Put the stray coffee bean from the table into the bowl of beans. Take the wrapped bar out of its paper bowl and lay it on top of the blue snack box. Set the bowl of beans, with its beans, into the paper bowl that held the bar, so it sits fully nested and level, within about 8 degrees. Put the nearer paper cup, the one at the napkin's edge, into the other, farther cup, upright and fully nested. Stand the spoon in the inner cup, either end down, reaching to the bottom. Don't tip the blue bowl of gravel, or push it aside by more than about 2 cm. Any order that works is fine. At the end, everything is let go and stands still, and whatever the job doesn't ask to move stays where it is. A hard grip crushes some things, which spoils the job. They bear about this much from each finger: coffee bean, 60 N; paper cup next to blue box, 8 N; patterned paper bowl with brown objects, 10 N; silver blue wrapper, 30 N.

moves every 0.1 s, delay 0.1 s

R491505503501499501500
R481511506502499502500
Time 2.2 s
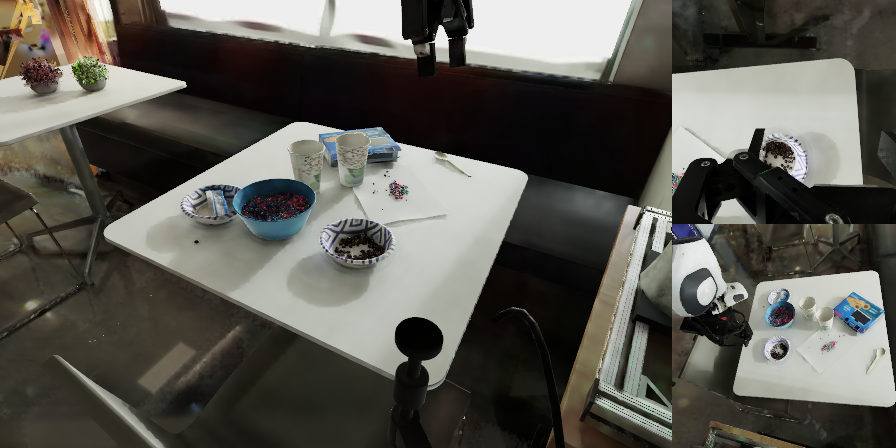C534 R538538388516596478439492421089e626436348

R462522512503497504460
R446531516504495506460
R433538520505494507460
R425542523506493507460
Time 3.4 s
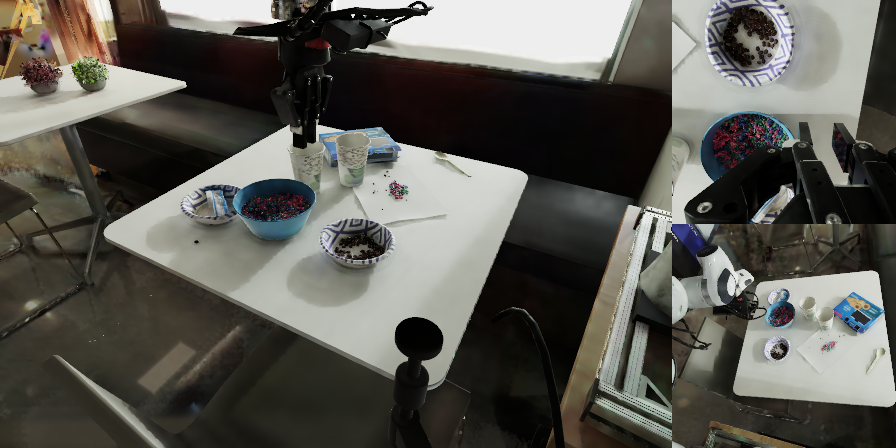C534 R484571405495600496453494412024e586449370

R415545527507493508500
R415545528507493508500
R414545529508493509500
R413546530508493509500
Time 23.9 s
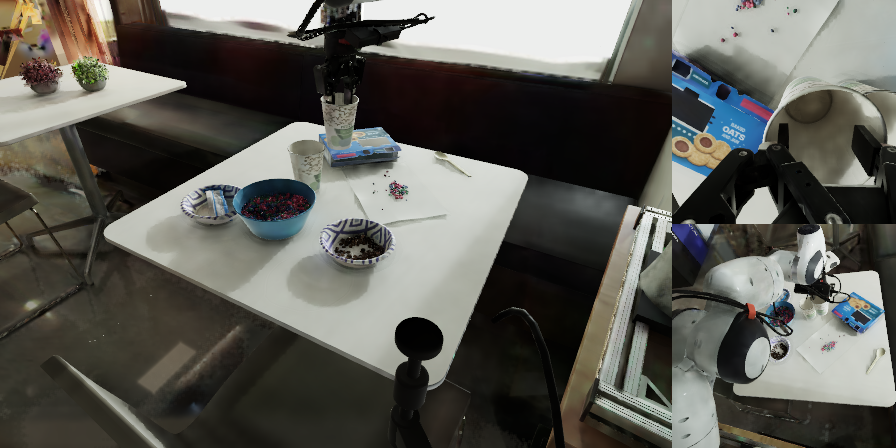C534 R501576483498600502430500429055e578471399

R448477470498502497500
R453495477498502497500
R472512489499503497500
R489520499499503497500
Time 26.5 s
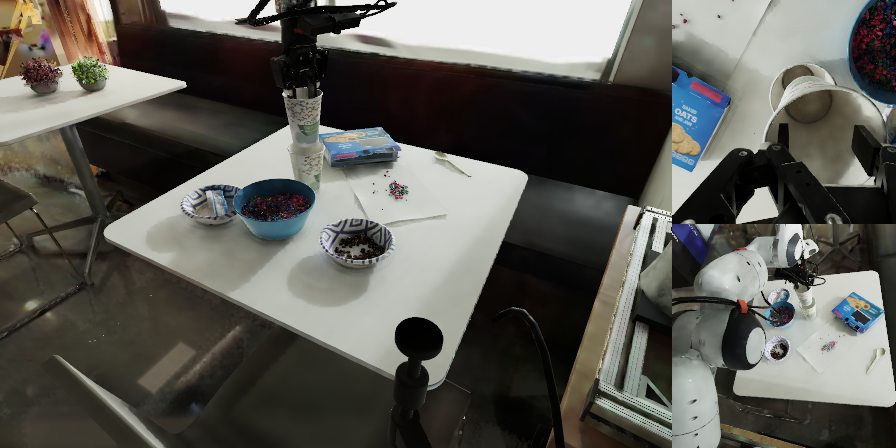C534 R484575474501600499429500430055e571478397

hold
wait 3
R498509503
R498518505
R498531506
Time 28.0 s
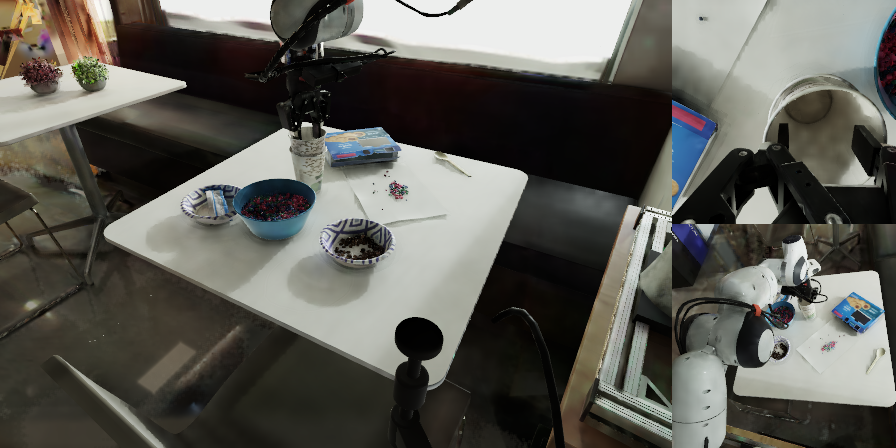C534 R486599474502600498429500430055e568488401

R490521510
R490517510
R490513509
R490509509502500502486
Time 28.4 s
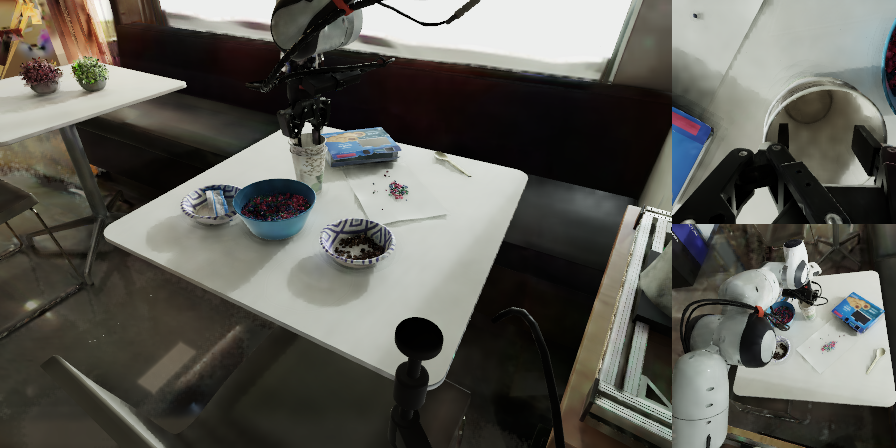C534 R486603474502600498429501430055e567490401

R491506509502500502486
R491506509501500502490
R492506508
R492506507
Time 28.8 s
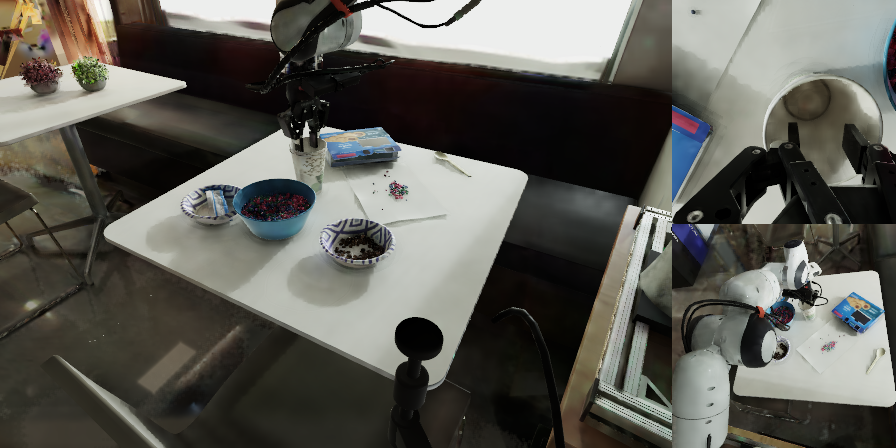C534 R485603475502600499428500430041e567491401

R500500500500500500500
R500500500
R501498499
R501497499
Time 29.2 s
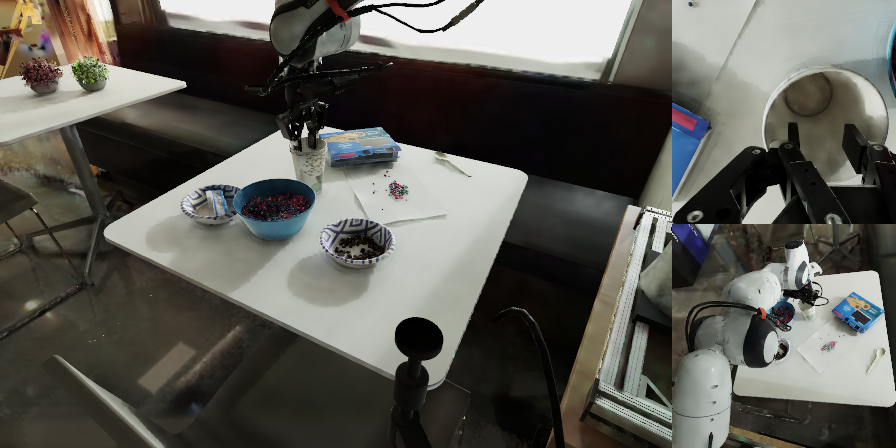C534 R484604476501600500428500430041e567492402

R501498499
R502498499
R502498498
R502487498
R502475498
R492456492501501502500
R483441485503503503500
R463451471506506506515
R446470457508509509515
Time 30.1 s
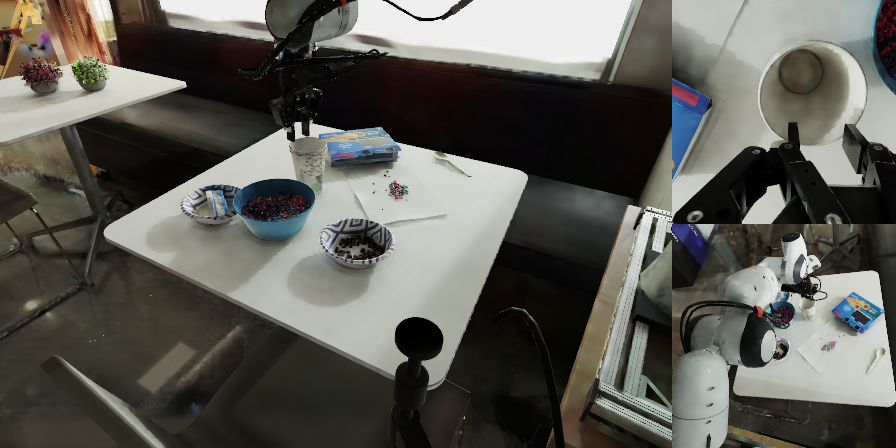C534 R477592476496600504427499431045e566489399

R436497450510510511511
R434518449512511512500
R437530456513511511500
R438535462514512511500
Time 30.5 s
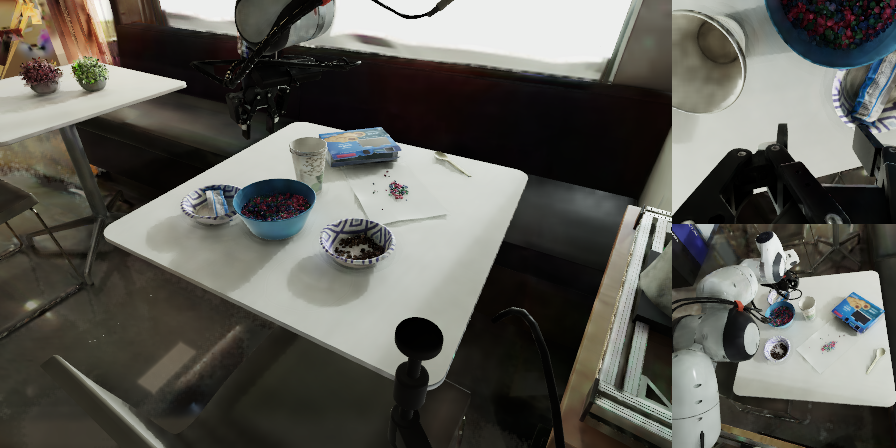C534 R454592460483598514422495438056e560490391

R442539470513511511500
R443539475513510511500
R458537488510507508500
R473534498508505505500
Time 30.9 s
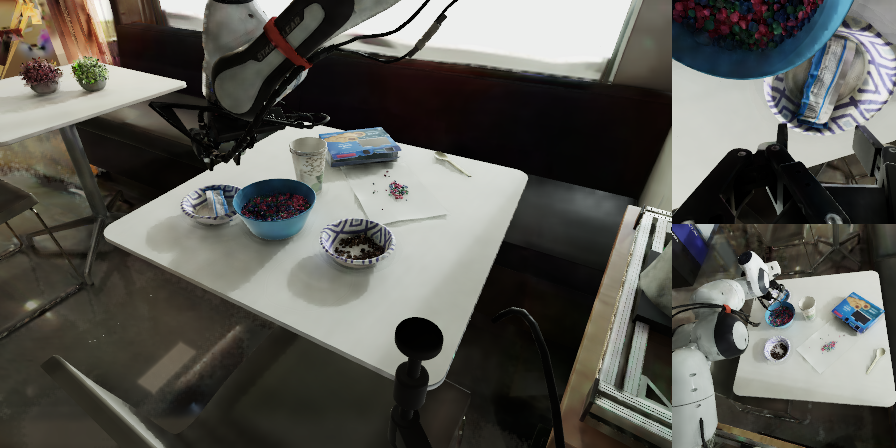C534 R438605449475593525417493445056e553500384

R485521507506503503500
R492508511505503502500
R495498510504502502500
R496494507503502501500
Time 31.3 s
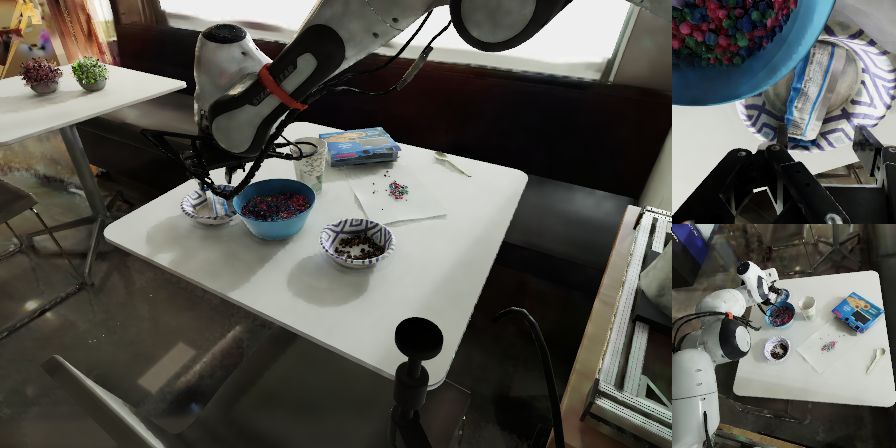C534 R435611449473592529416493446056e550509382

R497494505
R499496505
R500498503
hold
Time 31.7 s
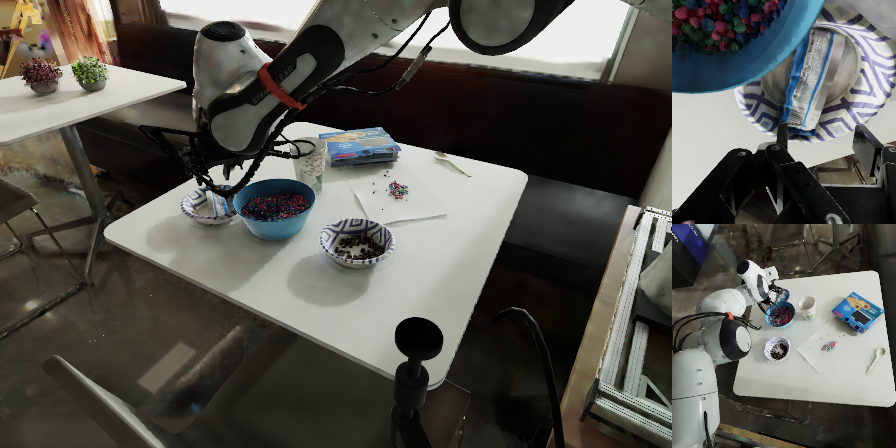C534 R434610451473591530416493447056e550509382

hold
hold
hold
hold
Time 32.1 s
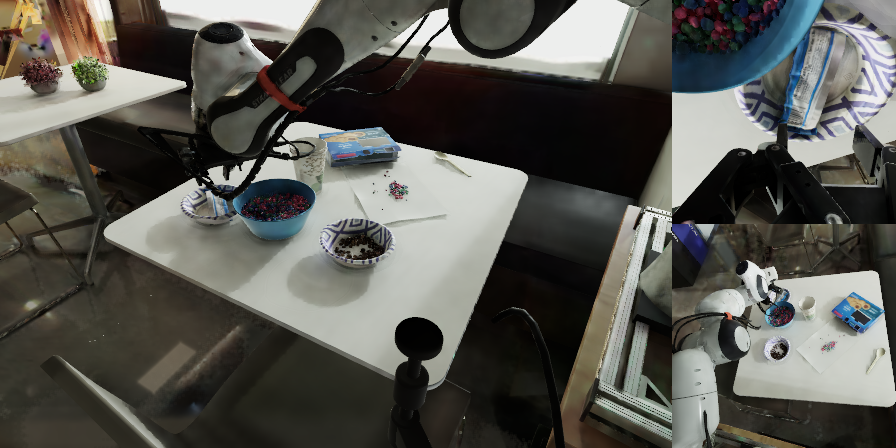C534 R434610450473591531416493447056e550510381

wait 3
R500509501
R499518501
R497530502
R496537503
R496537504
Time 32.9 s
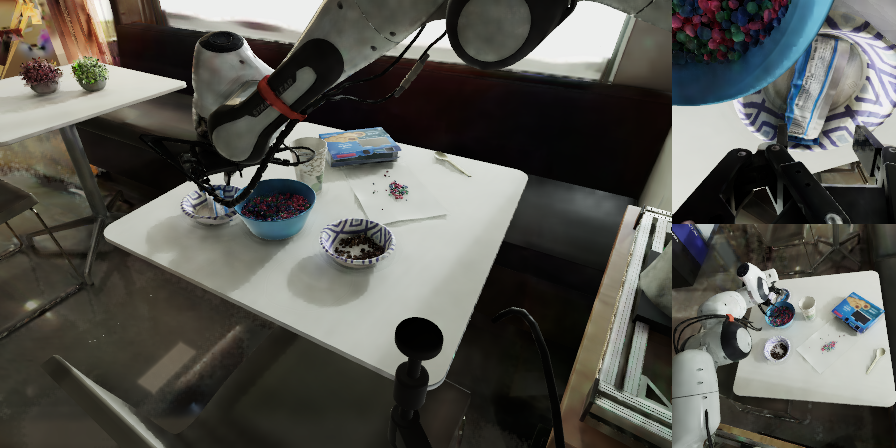C534 R434616450474591531416494447056e550515382

R496533505
R497525505
R498518505
R500511504
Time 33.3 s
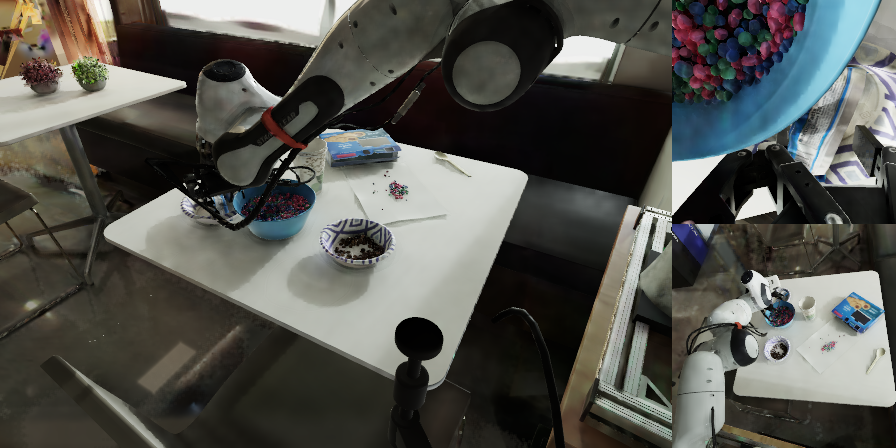C534 R434626450474591531416494446056e550524382

R501507503
R502504502
R502503502
R502503502
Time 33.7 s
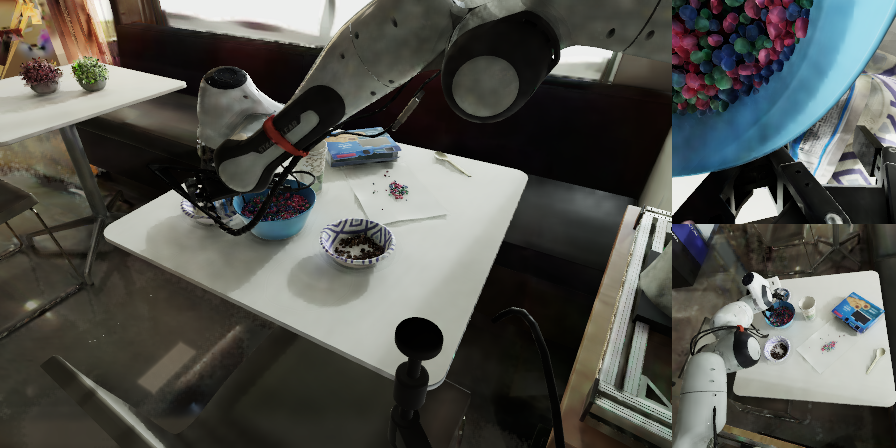C534 R434627450474591532416494446056e551527382

R502503502
R502503502
R502503502
R502503502
R502503501
R501503500
R500502498
R499501498
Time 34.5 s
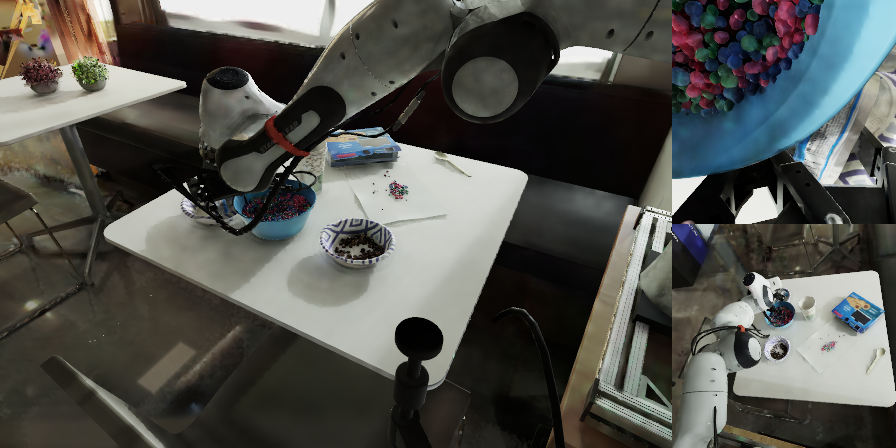C534 R434627451474591532415494447056e551527383

R499501497
R499501497
R499501497
R499501497
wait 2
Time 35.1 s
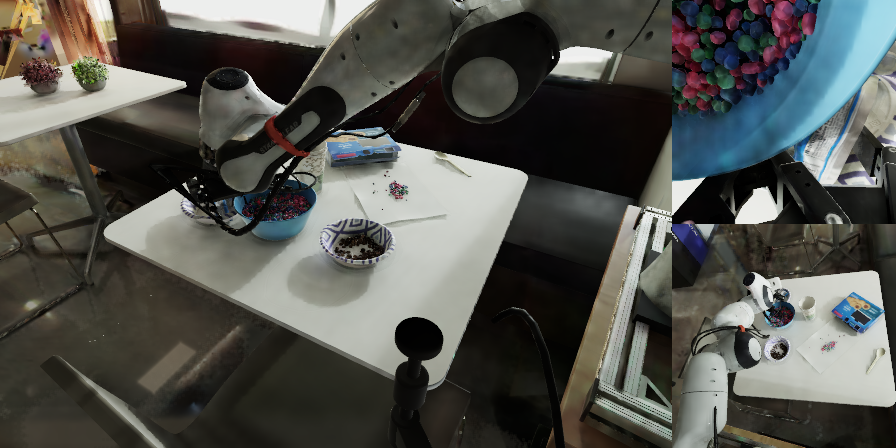C534 R434627451474591531415494447056e551527383

hold
hold
hold
R500499500500499500460
R500499500500499500460
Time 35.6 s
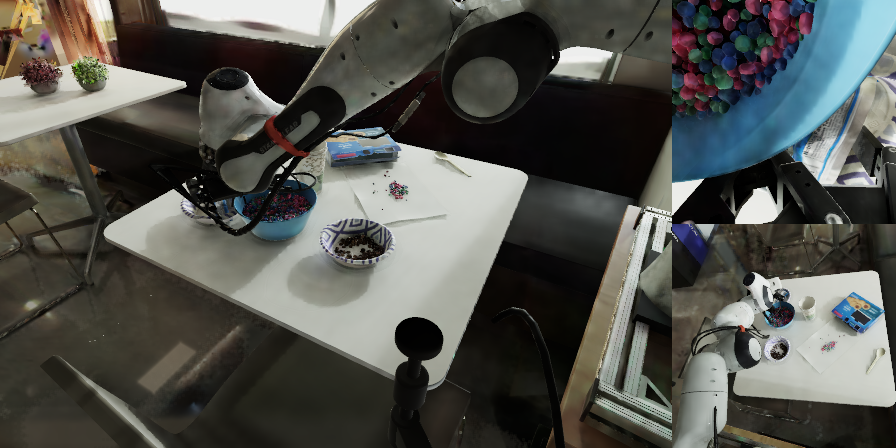C534 R434628450474591531415493447052e551527383

R500499501500499500460
R500498502500499500460
R500498502500499500465
R500498502501499500465
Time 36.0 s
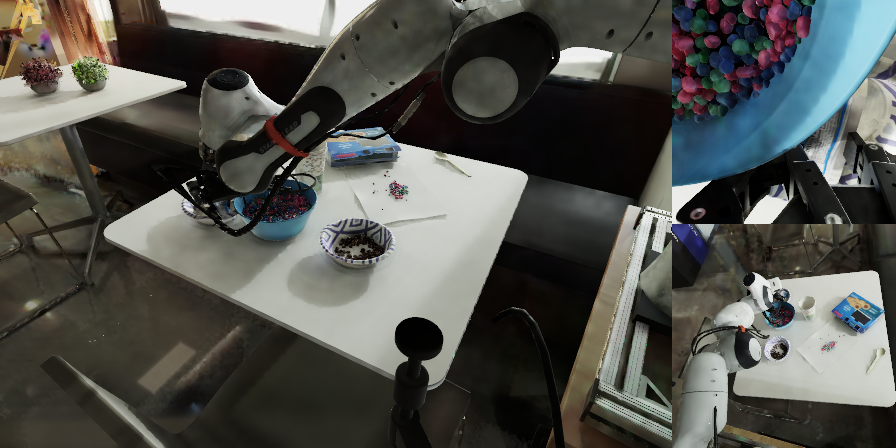C534 R434628450474591531415493447036e551527383

R500498502501499500465
R500498502
R500492502
R500485501
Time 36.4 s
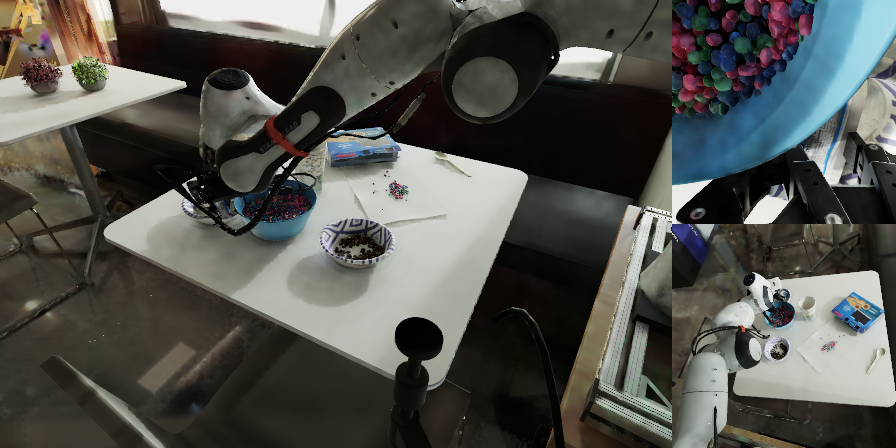C534 R434628450473591531416493447036e551527383

R500472500
R502460499
R503452498
R505449496
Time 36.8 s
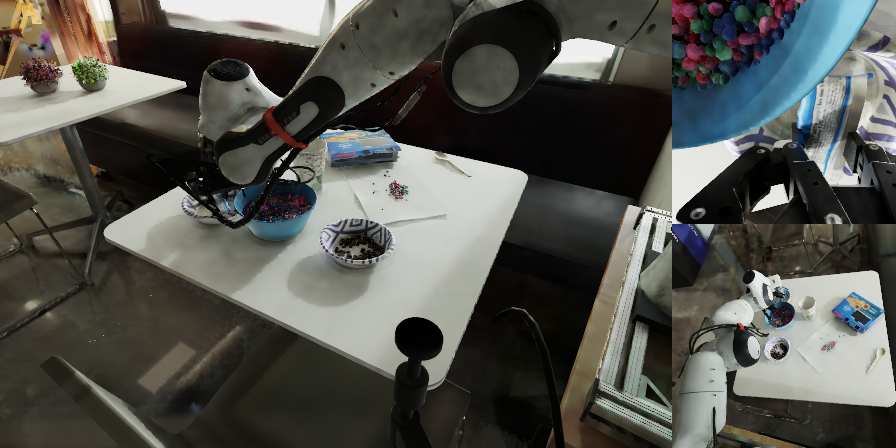C534 R433620452471590532416492446036e551522383

R506458493
R508467491499500497490
R509481490499500497490
R510490490499500496490
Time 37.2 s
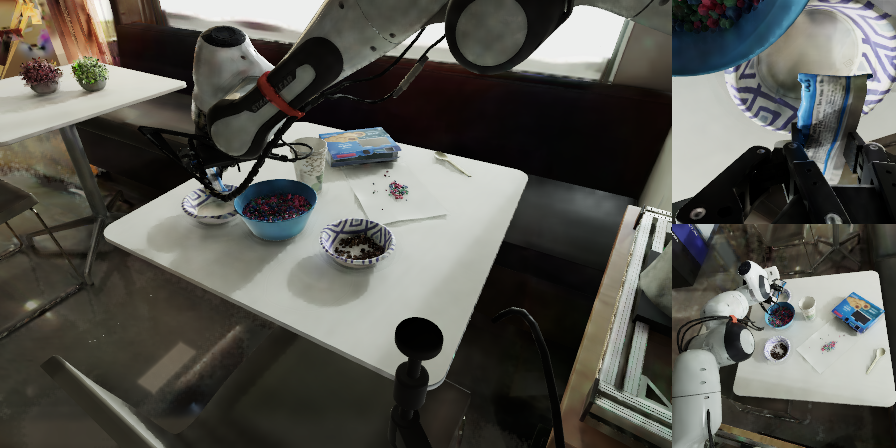C534 R432609453470590532416491446036e550513383

R509495491499500497490
R507497492499501497490
R506496493
R505495494
